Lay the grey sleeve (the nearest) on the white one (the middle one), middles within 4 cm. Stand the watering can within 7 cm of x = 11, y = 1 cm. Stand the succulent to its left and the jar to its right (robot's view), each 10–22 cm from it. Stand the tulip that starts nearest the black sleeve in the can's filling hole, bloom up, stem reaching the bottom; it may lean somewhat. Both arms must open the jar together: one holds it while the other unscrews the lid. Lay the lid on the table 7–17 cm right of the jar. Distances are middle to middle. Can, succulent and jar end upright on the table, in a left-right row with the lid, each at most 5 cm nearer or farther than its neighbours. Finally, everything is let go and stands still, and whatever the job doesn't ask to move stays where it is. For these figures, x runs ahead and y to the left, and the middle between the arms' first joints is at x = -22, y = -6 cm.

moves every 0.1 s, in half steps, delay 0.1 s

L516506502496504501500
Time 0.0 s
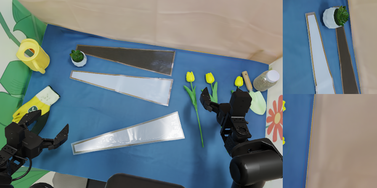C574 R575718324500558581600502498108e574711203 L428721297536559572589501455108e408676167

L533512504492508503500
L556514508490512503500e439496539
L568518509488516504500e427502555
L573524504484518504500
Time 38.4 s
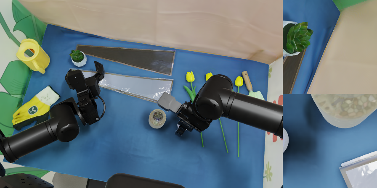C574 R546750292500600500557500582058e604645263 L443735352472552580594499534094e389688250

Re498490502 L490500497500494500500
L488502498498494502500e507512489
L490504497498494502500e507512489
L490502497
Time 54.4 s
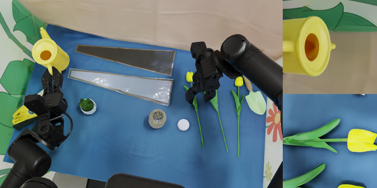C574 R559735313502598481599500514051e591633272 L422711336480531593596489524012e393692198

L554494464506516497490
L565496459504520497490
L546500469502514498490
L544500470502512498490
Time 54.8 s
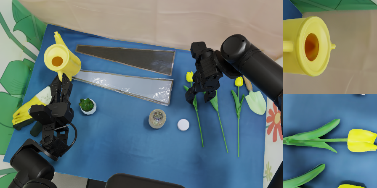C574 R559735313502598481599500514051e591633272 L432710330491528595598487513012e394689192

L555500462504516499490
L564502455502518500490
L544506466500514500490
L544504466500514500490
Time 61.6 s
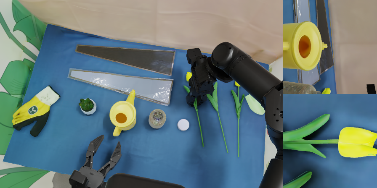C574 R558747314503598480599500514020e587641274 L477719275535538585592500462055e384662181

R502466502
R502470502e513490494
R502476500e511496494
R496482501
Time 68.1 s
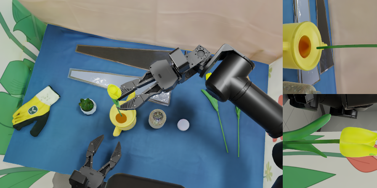C574 R485671294415521452451500587020e602661261 L477719275536538585592500462055e384662181

R502568500492500503490
R503574504492500503490
R503554504492500501490
R503554504490498501490
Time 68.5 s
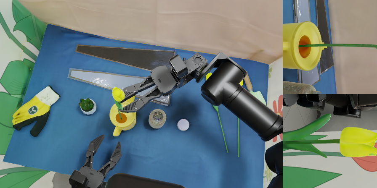C574 R486684295414516451451503587020e599668259 L477719275536538585592500462055e384662181

R503562508490498503490
R501566506490500503490e471546492
R503554506490500503490e475540491
R501540506493500505490
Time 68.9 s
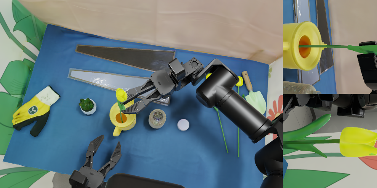C574 R487694296414512450450506586020e595674259 L477719275536538585592500462055e384662181

R501534506494500503490
R501528504
R500524502496500501490
R500520500
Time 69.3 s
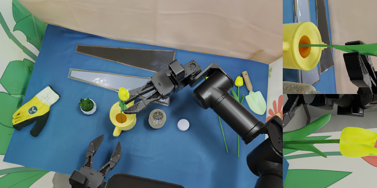C574 R487700297414509449450508586020e592678258 L477719275536538585592500462055e384662181

R500512498
R500512500498500500490
R502514500496500501490
R502518500
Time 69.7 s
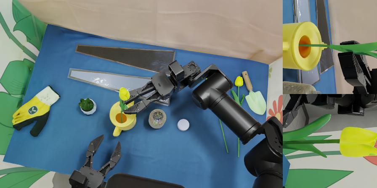C574 R487702297414508450450509586020e590679258 L477719275536538585592500462055e384662181

R500516500
R500510498498498500540
R500504498498498500540
R500502498498500500539
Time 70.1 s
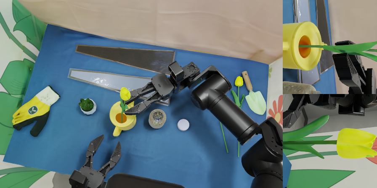C574 R487705298414507449450510586041e589680258 L477719275536538585592500462055e384662181

R500500498500500500521
R500502498500500500509
hold
hold
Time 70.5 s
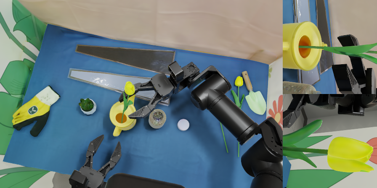C574 R487705298414507449450510586062e589680258 L477719275536538585592500462055e384662181

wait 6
R516494510
R531490518
R543484530500502500512
R543482532500502502512
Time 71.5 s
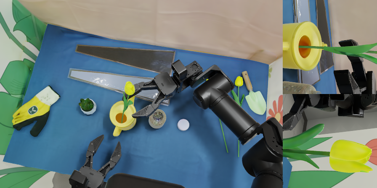C574 R492704299415506449449511585065e590679258 L477719275536538585592500462055e384662181

R538484529502502500509
R530486524
R525486521
R516490514
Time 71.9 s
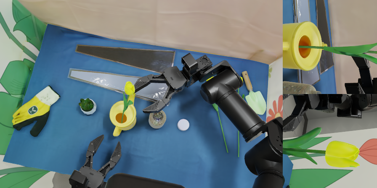C574 R498702303414507449450511586074e590678259 L477719275536538585592500462055e384662181

R512492513500500502505
R512492511500500502505
R510490513
R512490513e503482510
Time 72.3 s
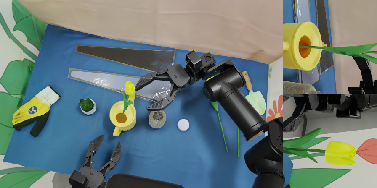C574 R501701305414506449450511586077e590677260 L477719275536538585592500462055e384662181

R514490512e503482510
R514496510
R507496507
R503496504
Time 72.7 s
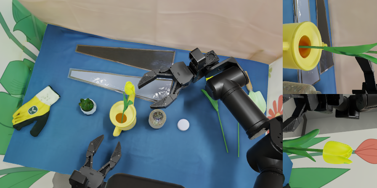C574 R503700307414506449450510586078e591675261 L477719275536538585592500462055e384662181

R500496502
R500496502
R498496502
R498496502
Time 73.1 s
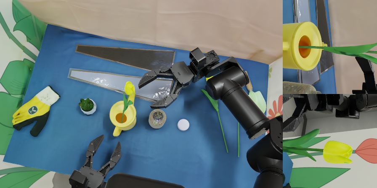C574 R503700307414506449450510586078e591675261 L477719275536538585592500462055e384662181

hold
hold
hold
hold
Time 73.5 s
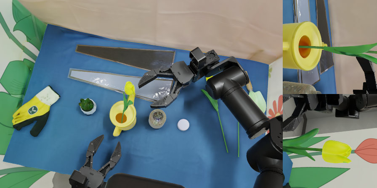C574 R503700307414506449450510586078e591675261 L477719275536538585592500462055e384662181

hold
hold
hold
hold
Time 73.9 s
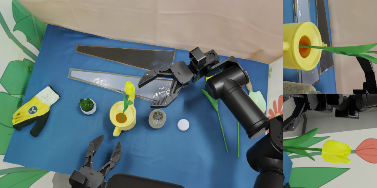C574 R503700307414506449450510586078e591675261 L477719275536538585592500462055e384662181

done
